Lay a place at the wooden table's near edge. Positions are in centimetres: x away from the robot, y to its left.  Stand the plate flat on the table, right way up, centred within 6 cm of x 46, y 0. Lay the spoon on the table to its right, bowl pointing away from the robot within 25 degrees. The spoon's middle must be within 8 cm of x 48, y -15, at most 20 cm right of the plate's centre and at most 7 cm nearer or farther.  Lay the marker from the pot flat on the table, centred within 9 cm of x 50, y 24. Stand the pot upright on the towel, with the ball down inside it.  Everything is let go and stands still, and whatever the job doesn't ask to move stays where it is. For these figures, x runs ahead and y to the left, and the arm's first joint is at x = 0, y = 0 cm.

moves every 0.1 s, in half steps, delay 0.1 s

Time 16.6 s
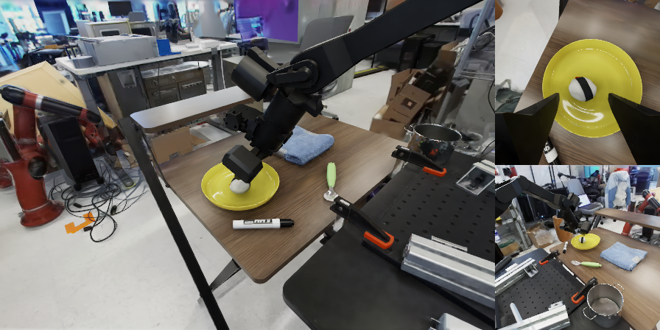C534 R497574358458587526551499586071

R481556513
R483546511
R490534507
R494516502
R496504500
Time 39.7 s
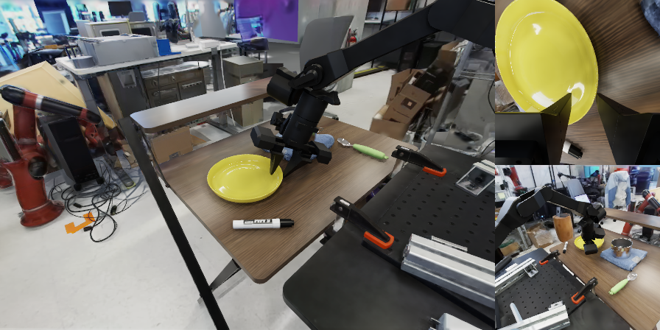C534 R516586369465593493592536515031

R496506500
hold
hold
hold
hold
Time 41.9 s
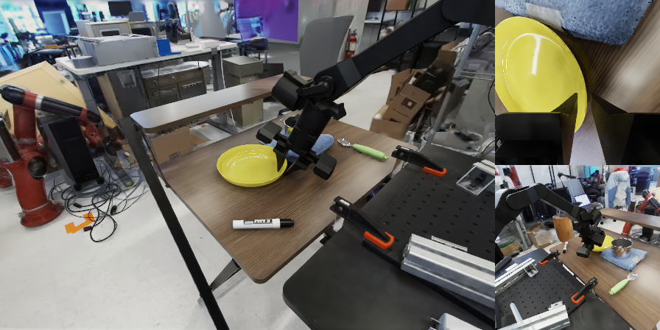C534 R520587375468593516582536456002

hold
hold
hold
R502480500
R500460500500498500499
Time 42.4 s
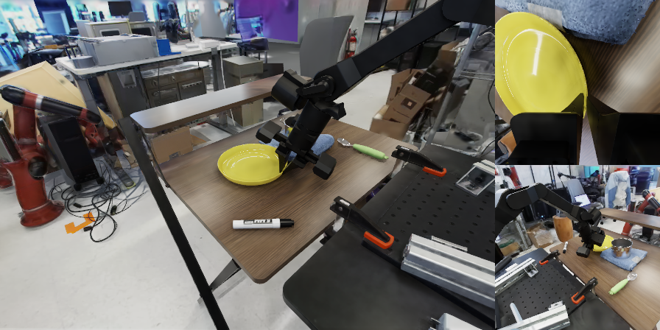C534 R520587375468593516582535456002

R510426501500482500499
R520404501502470500499
R552404505502454498499
R574416506502446498499
R599442512500442498499
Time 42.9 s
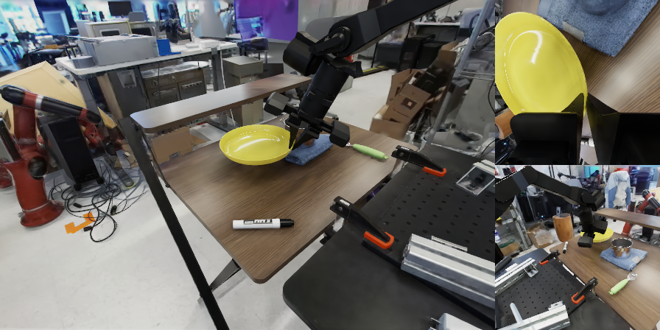C534 R529567376466594506592535481002

R611464513502442498499
R617496513500442498499
R620516511500442498499
R612538511500442500499
R606556510500442498499
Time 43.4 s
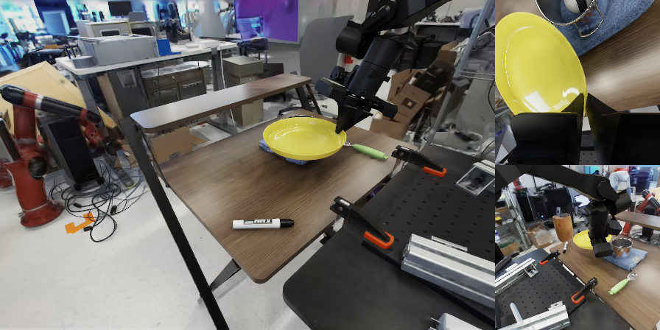C534 R558565379467594489590535527002

R582572509500454498499
R560580508500466498499
R530566506500482500499
R514550505500494500499
R502524502
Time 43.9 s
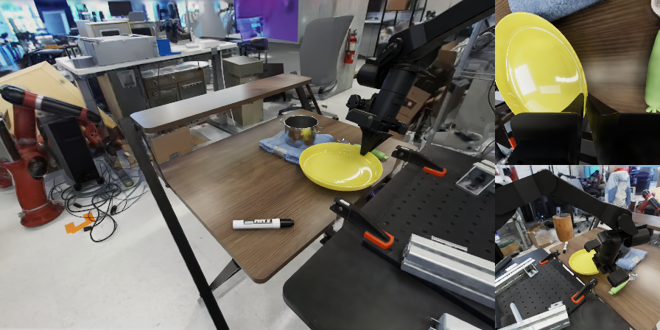C534 R571581380471594481580535549002

R498508500
hold
hold
hold
hold
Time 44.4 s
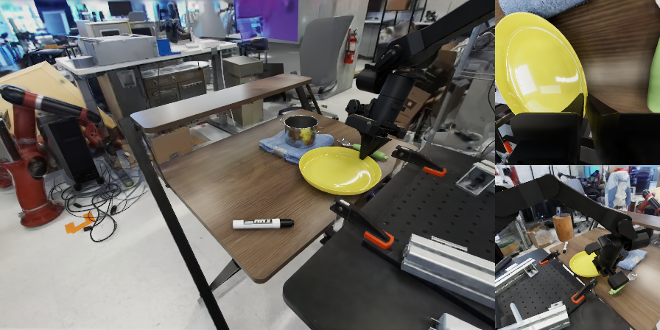C534 R571583380471594481580535549002

R504510496
R506522492
R504528494
R500524498
R500512498
R500506498
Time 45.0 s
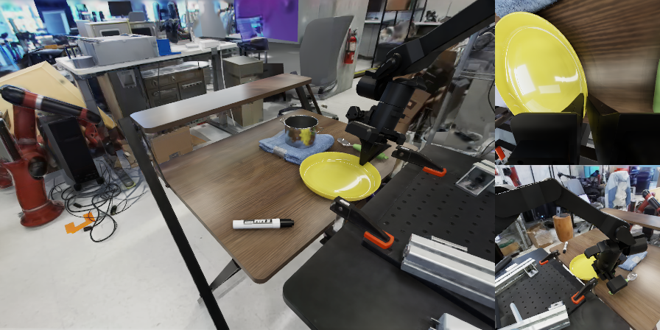C534 R571587380471594481580535549002

hold
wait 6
R502500500500500500540
R502498500500498500540
R508480504502500500540
R512464509502500500535
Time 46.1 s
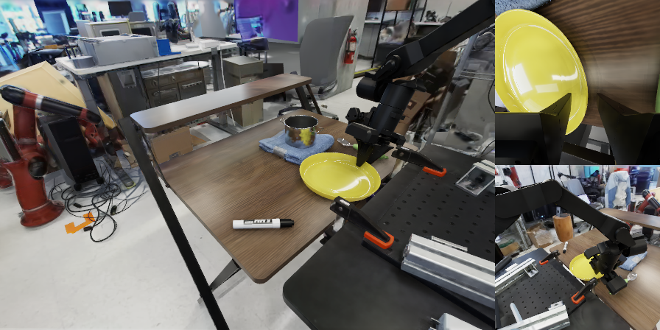C534 R572587379471594481580535549041

R512430505516500501517
R512402497530500500507
R499384484554502499500
R488378473570502500500
R482388463572502502500
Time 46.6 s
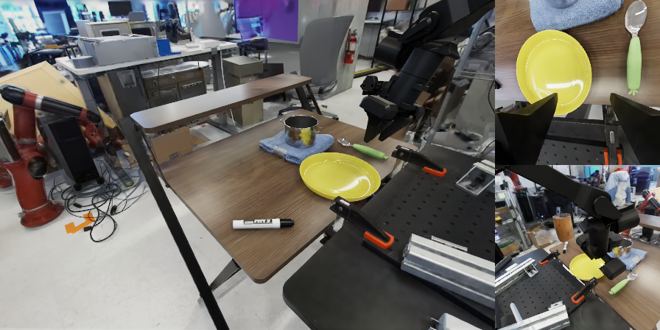C534 R573566378471596506580521556066

R480394463568502504500
R484424469544502503500
R487446475520502501500
R495474490506500500500
R500490496
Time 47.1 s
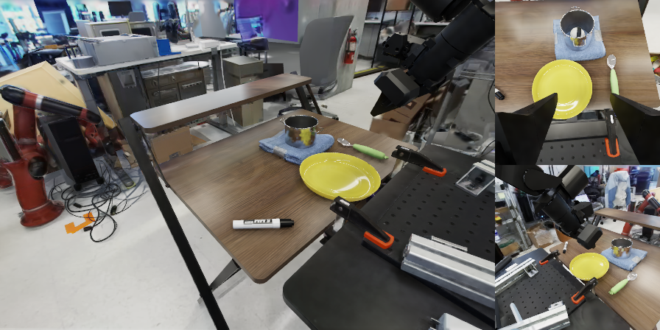C534 R569546371470585543580498560066

hold
hold
hold
hold
hold
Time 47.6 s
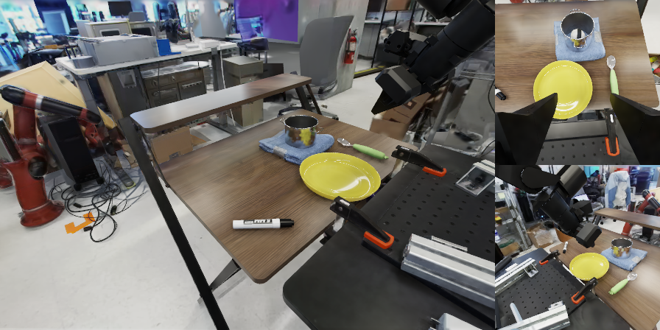C534 R569546370470585543581498559066

hold
hold
hold
hold
hold
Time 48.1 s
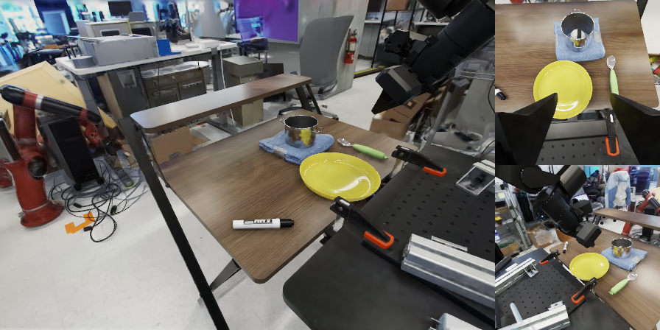C534 R569546370470585543581498559066

hold
hold
hold
hold
hold
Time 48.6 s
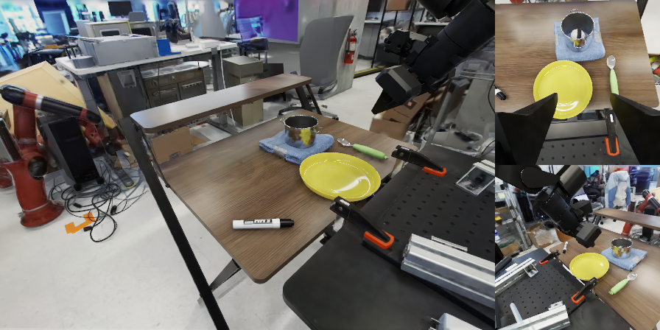C534 R569546370470585543581498559066

done
